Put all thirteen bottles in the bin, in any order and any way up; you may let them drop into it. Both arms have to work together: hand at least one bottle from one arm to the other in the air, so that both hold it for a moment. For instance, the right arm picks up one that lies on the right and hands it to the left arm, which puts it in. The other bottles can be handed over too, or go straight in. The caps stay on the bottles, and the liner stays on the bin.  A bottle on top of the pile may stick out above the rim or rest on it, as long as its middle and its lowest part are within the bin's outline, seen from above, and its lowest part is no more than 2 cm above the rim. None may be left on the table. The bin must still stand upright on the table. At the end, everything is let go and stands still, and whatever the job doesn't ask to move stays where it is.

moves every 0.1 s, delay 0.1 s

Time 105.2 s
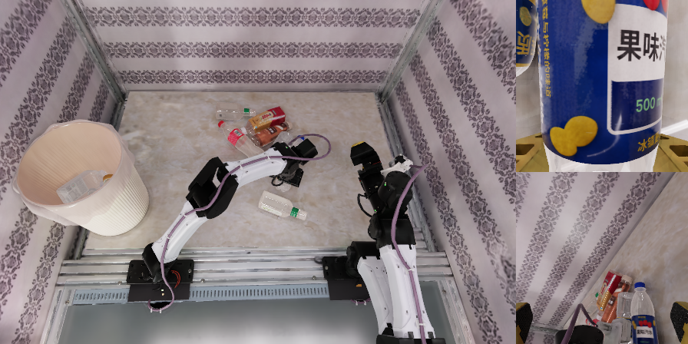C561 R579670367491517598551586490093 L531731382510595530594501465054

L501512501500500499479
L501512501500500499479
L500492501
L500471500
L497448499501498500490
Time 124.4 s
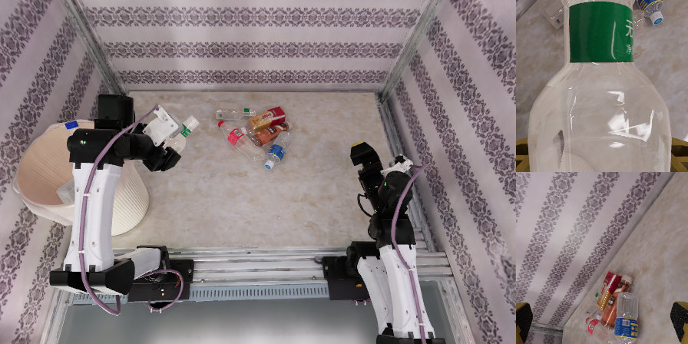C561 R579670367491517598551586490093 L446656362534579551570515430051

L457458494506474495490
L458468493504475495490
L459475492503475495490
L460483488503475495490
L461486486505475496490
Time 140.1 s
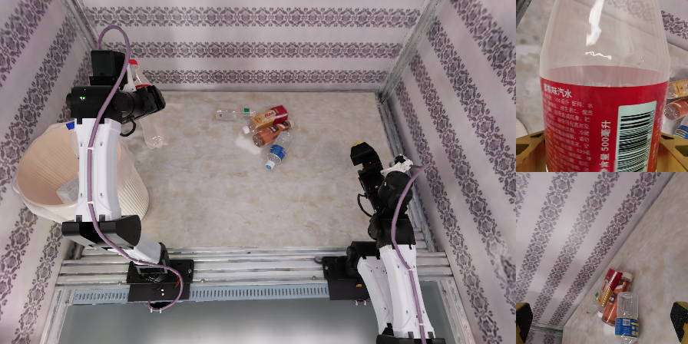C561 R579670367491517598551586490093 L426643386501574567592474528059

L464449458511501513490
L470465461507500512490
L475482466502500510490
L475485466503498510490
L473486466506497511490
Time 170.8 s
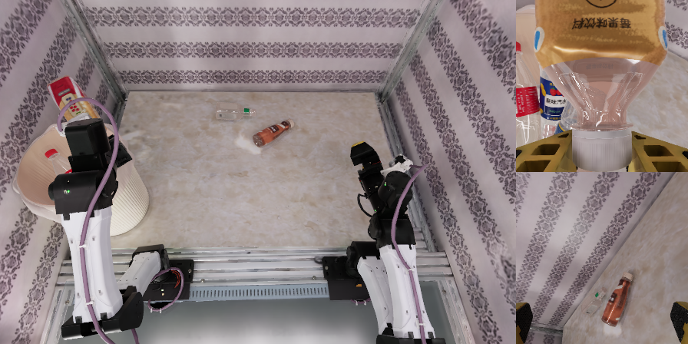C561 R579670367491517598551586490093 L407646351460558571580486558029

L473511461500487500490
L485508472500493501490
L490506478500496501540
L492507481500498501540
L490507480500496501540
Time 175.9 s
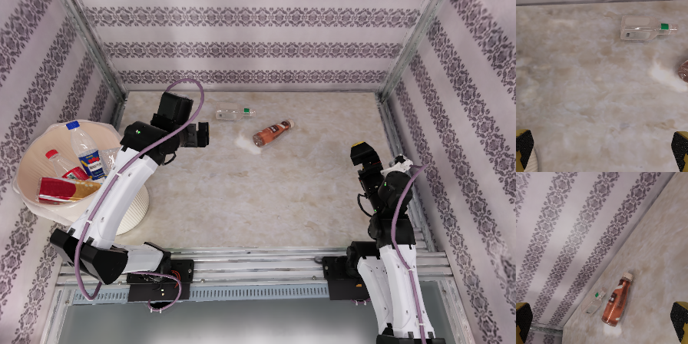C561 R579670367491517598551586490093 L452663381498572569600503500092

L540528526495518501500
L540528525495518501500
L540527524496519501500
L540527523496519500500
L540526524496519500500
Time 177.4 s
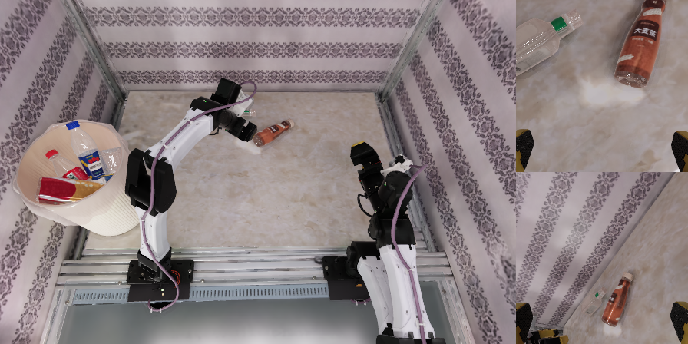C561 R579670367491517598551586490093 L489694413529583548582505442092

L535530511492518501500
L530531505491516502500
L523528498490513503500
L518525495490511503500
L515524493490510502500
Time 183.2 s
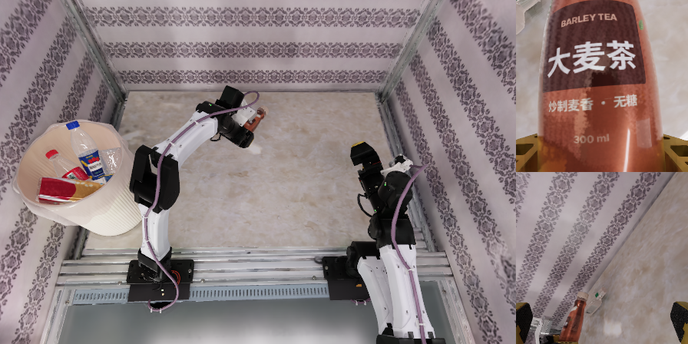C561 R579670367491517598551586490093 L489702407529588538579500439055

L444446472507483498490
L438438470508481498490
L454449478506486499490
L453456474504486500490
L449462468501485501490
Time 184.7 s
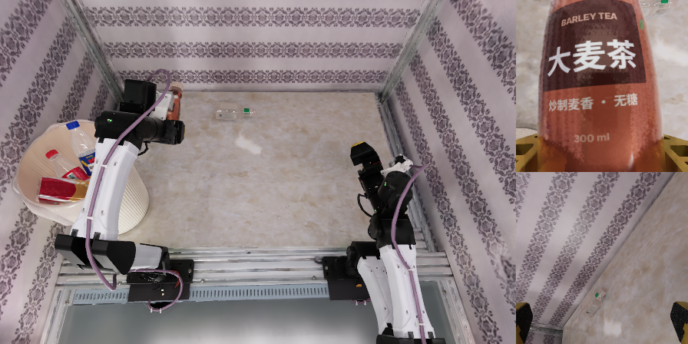C561 R579670367491517598551586490093 L438660379506580560599501489055

L456460457503489500490
L467466458503493500490
L471472458502495500490
L471477459502495500490
L471479458503496500490
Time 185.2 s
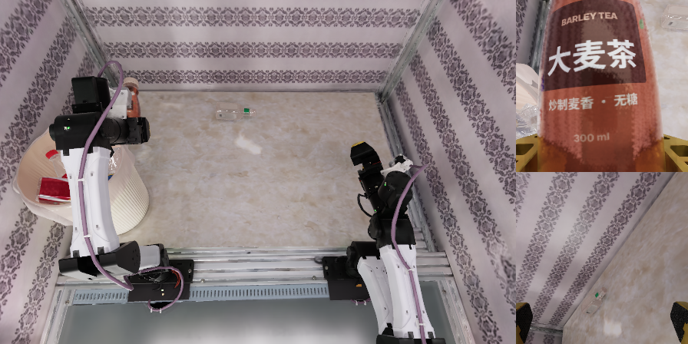C561 R579670367491517598551586490093 L420650370494579561600501508055

L473482459504496500490
L475484460504497500490
L480486463505499500490
L491487471504502500490
L499492477504504501490
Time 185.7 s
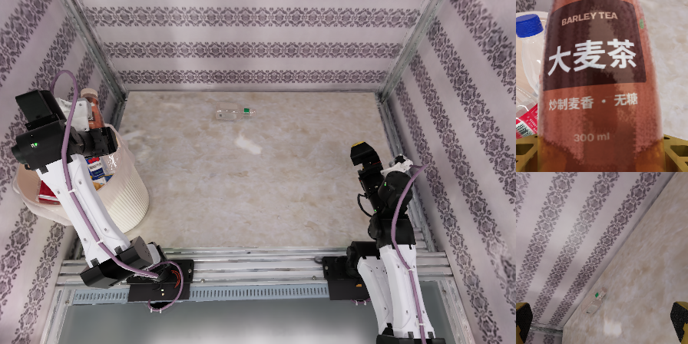C561 R579670367491517598551586490093 L401648357484579560597500526055

L504496480504505501490
L503498480505503501490
L501500482504502501490
L503498487505503501490
L503496491505504502490
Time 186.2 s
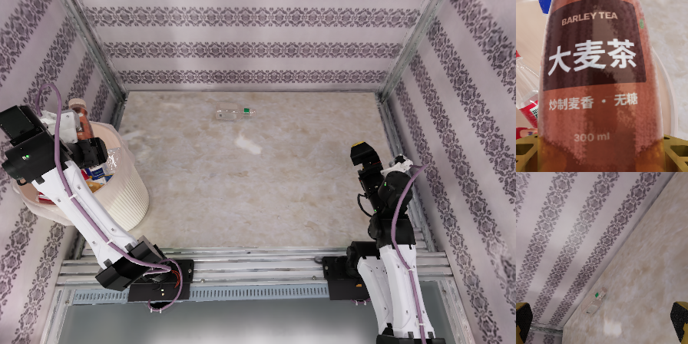C561 R579670367491517598551586490093 L396650351484579559596498529055

L503494492505503502490
L503492493506503503490
L503492493506503503490
L503493493506503504490
L504490495506503504540
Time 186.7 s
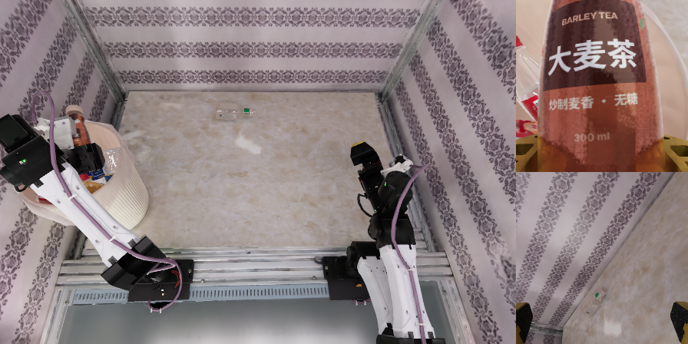C561 R579670367491517598551586490093 L394653349485580559595497530055

L506488497506503504540
L507487498506503504528
L507487497506503504500
L507488497506503504500
L508488497506503503500
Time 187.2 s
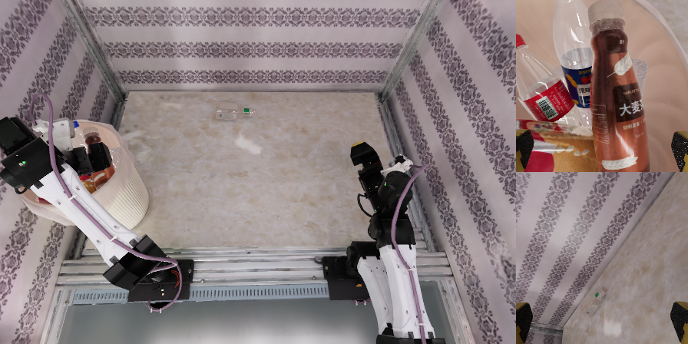C561 R579670367491517598551586490093 L394653349484579559595497530092

L507490497505503503500
L504494499503502501500
L501498501
hold
hold
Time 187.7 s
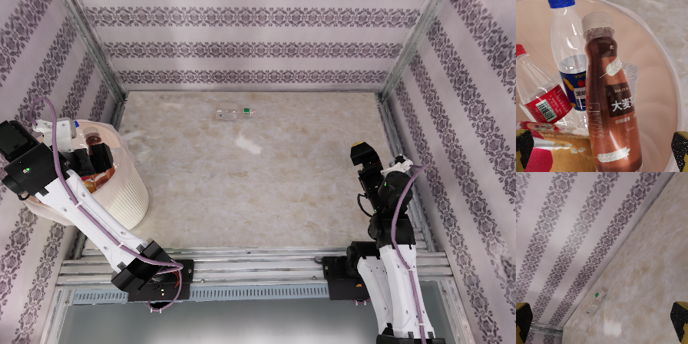C561 R579670367491517598551586490093 L396650348483575564596498527092

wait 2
R497501504500499499500
R493503508501497498500
R487507516502494495500
R482510523504491492500
R477514529505489489500
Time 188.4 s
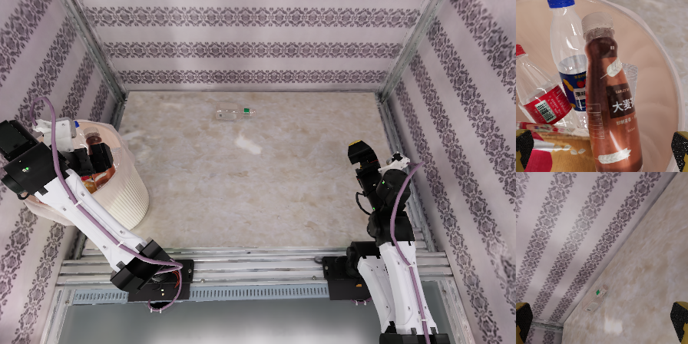C561 R578670369488517598551585491093 L396650348484576564596498527092

R474512532507488488500
R471507534510487487484
R470502534512486487484
R469500533513485487491
R468498532514484487500
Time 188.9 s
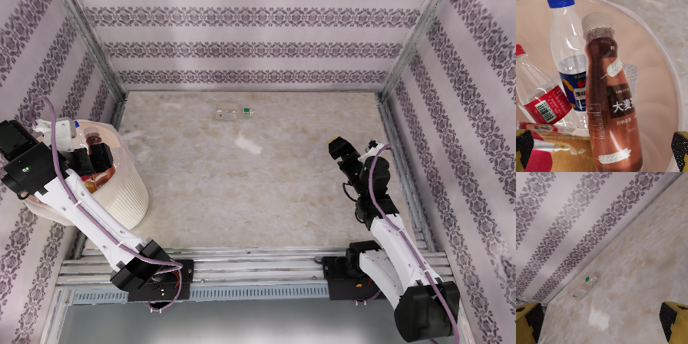C561 R567681383476521595564577499078 L396650348484576563596498527092

R467499531514483487500
R466495530515482488500
R466492531515482488500
R465487533516482488500
R464484535518482489500
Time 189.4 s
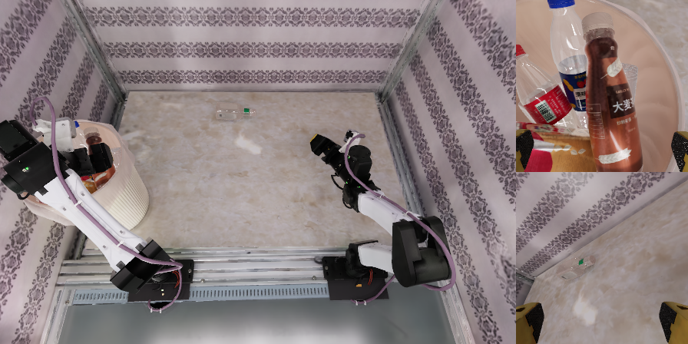C561 R557691396462523590574566514078 L396650348484576564596498527092

R463487534517482489500
R464492533515482488500
R464494532514482488500
R464496532513482488500
R464500531512482488500
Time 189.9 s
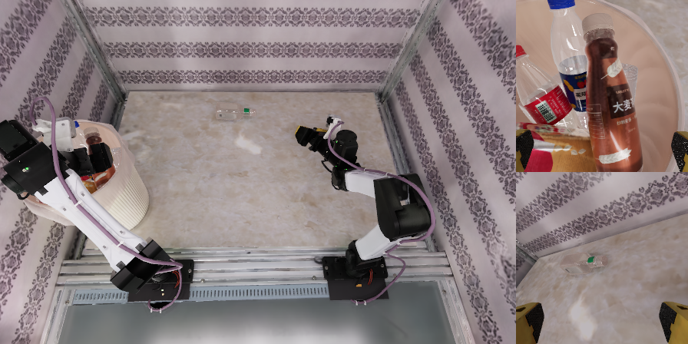C561 R545693410449519584577553535078 L395650348484575564596498527092

R464504531511482487500
R464506530510482487500
R464509529509481487500
R464514528507481487500
R464520527505482486500
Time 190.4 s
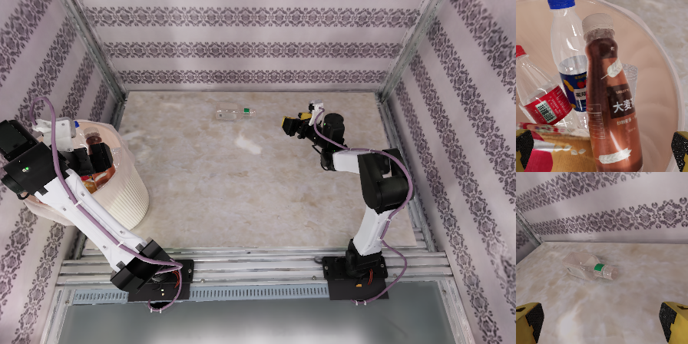C561 R534694424436517575575536555078 L395650348484575564596498527092

R464525526503482486500
R464528525502482486500
R465529525502482486500
R466532524501482485500
R466533523501482485500
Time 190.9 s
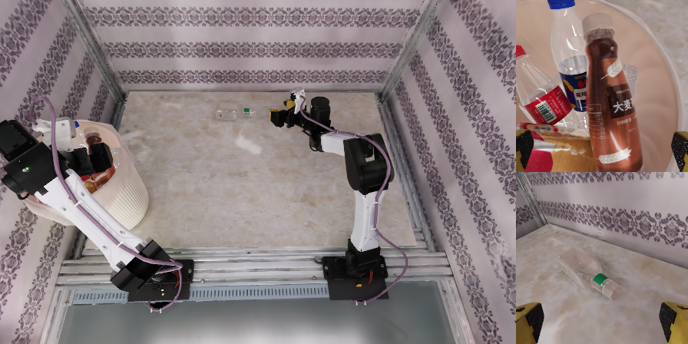C561 R522698438427520565568519571078 L395650348484575564596498527092

R467534520500483486500
R470535515498484487500
R476534508496487489500
R481532503496489491500
R483531501496490492500
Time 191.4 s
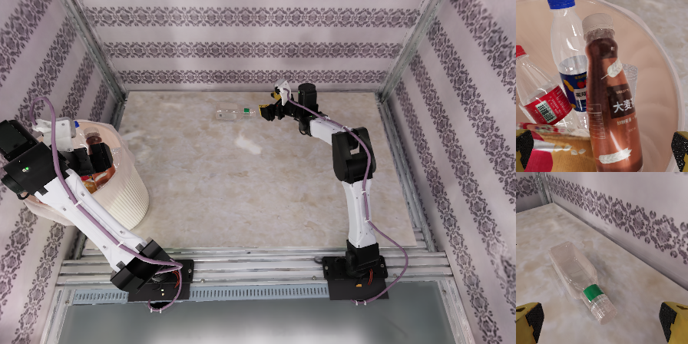C561 R513702448421527556559505581078 L395650348484575564596498527092

R487527499495492494500
R487526498495492495500
R487525498495492496500
R486524499496492496500
R488523496496493497500
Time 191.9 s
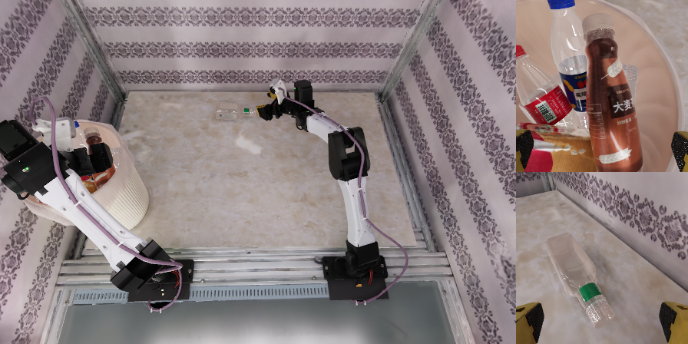C561 R510706451420531551554501584078 L395650348484575564596498527092

R488524495495494497500
R488523496495494497500
R487523498496494498500
R487523498495494498500
R489523496495495498500
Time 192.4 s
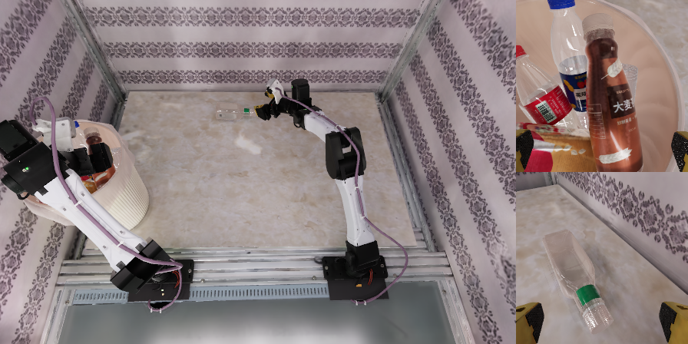C561 R507708453419533549551498586078 L395650348484575564596498527092

R491521494495495498500
R492519493495496499500
R492517493495496499500
R492517494495496500500
R492517494495496500500
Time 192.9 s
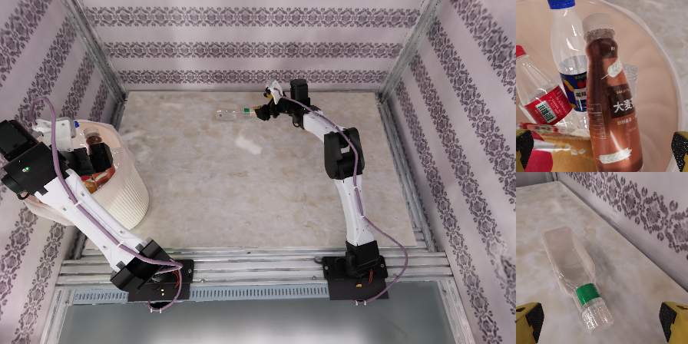C561 R507709453419534548550498586078 L395650348484575564596498527092

R493515494496497500500
R496511495497498500500
R498504497
hold
hold
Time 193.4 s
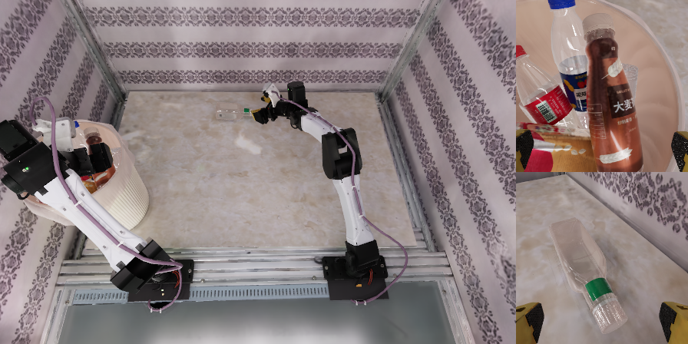C561 R505713452418536544548501588078 L395650348484575564596498527092

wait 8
R494513502499501499500
R486524504499503499500
R480534509500503500500
R477533512501504500500
R481518515503504501500
R486503518505505501500
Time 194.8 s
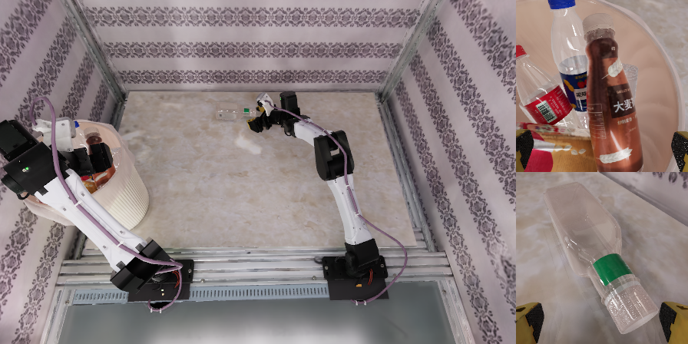C561 R499728451418540542547505588078 L395650348484575564596498527092

R489493520507505502500
R491492520506504502500
R493494515505504502500
R493498511503503501500
R493499509502503501500
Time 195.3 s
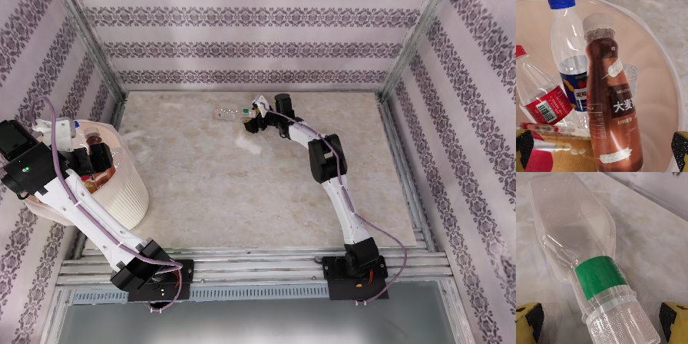C561 R496731454419538544548502587078 L395650348484575564596498527092

R493497510503503501500
R498491507502503501500
R502487504501503501500
R503487503501503501500
R502487503501503501500
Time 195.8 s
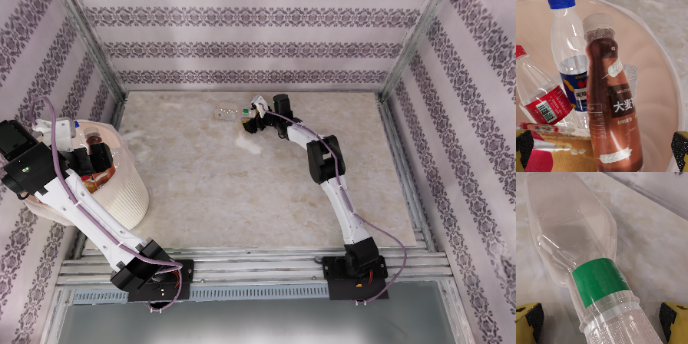C561 R494732455419538544549502587078 L395650348484575564596498527092

R502488503
R502487503
R503488503500503500460
R503488503500503500460
R502488503500503500460
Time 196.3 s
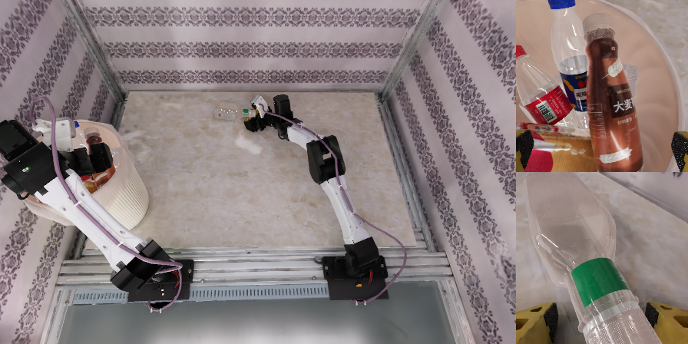C561 R495732455419537545549501587049 L395650348484575564596498527092

R502488502500502500468
R501488503500501500477
R500488502501501500480
R500489502502500501480
R500489503502500501480
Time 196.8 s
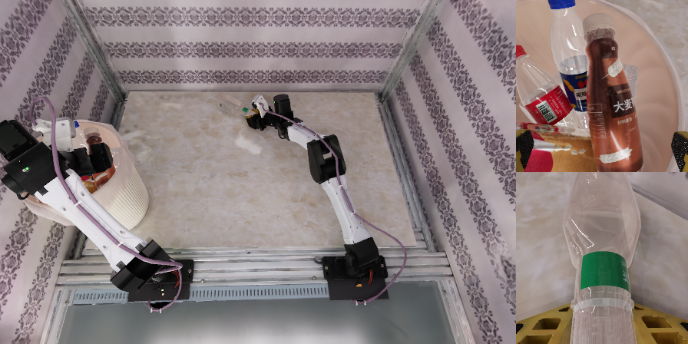C561 R495732455420539546551503586027 L395650348484575564596498527092

R499490502
R499492502
R499493502
R499493502
R499493502
R498493502
R498494501
R499494501
R499494502
R499495501
R499496501
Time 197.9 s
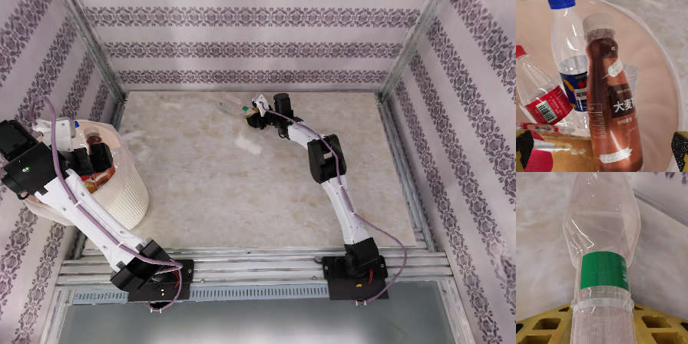C561 R495730456420538547551502586027 L395650348484575564596498527092

hold
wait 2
R499491500 L502492500
R499482500 L504485501
R499468498500500501490 L511480503501500496500
R498457496498501502490 L520483502500499490500
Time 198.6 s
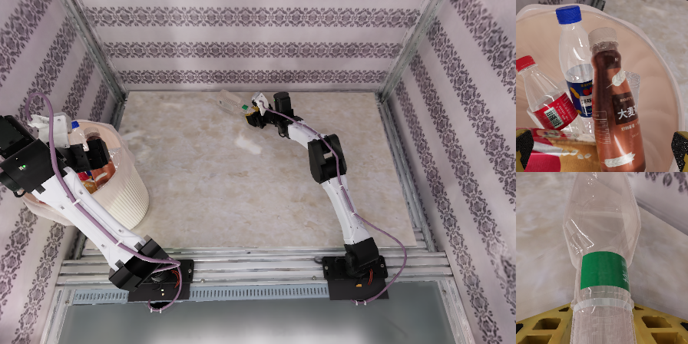C561 R495728456420537547551501586027 L394645349481573566596501527092

R499463495497502502490 L522492500499499487500
R498470487491505504490 L528501500499499483500
R496482478485508506490 L533506502500499479500
R495495474481509507490 L536506504502500478500
R492497471482510509490 L538506506504500476500
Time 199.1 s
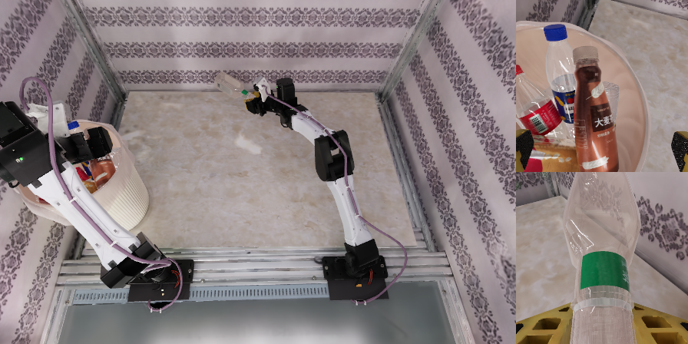C561 R494706453419531550554506584027 L400640352487572568596491528092

R492495469483511510490 L540507506504499475500
R494495470484511510490 L539507506505500477500
R494490471485511512490 L537504509507499478500
R494487470486512513490 L535501511508499478500
R495491472487511512490 L532500512508499479500
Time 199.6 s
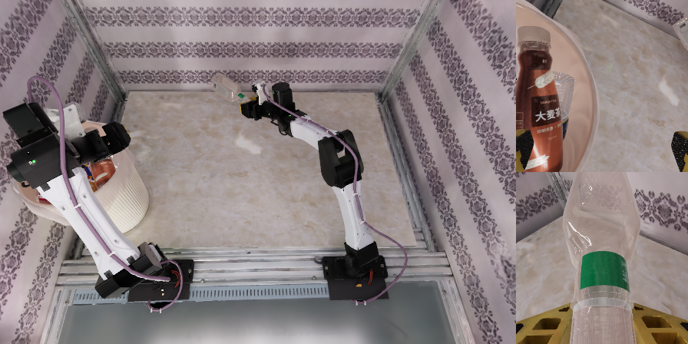C561 R491698440419530551558529576027 L412643355503570571590467529092

R495491471486511513490 L532499514509499479500
R494490471486511514490 L533499514509499479500
R496494473486510512490 L531498513509499480500
R495492472486510513490 L530496513509499480500
R495491470485510514490 L531497514510498479500
